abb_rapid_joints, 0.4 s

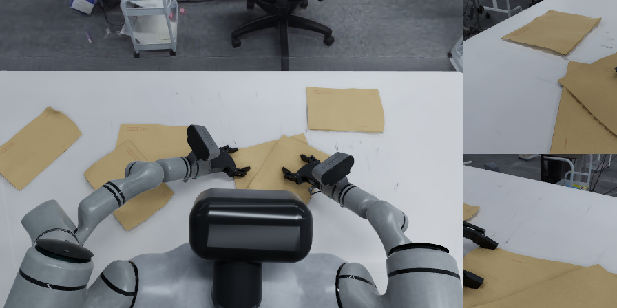R joints -9 109 -102 -90 -112 -38 122, 377 -171 22, 66 47 -59, 59 -81 0, 64. L joints -26 -106 127 72 102 27 -132, 394 -10 16, 40 -69 -60, -86 -51 0, 64. Camera -49 7 944, 45 1 -89, 1 -100 0
T_ROB_R: MoveAbsJ [-8.7,108.6,-101.9,-90.3,-111.5,-37.9,122.2], vmax, fine, tool0;
T_ROB_R: g_MoveTo 64.2;
T_ROB_L: MoveAbsJ [-26.2,-106.1,126.7,71.9,102.4,26.9,-132.0], vmax, fine, tool0;
T_ROB_L: g_MoveTo 64.2;

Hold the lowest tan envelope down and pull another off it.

T_ROB_R: MoveAbsJ [-8.0,107.7,-103.9,-88.3,-109.2,-35.4,120.8], vmax, fine, tool0;
T_ROB_L: MoveAbsJ [-26.4,-105.9,126.9,71.7,102.8,27.3,-132.4], vmax, fine, tool0;
